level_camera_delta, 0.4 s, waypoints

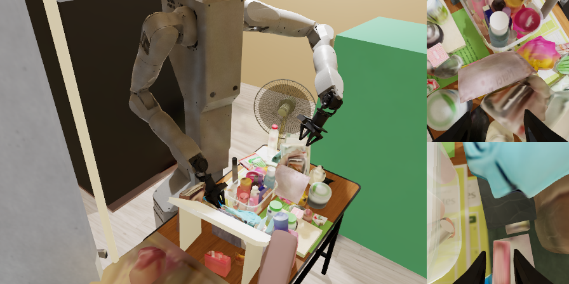R 37 1133 1139, 49 74 -46, -72 5 -69, 25. L 410 882 1296, -47 86 -18, -36 0 93, 49. Base. Camera 1165, 0 57 83, 100 0 0

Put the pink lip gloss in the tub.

R502508496499500501484 L499500500500501500499 B500500500
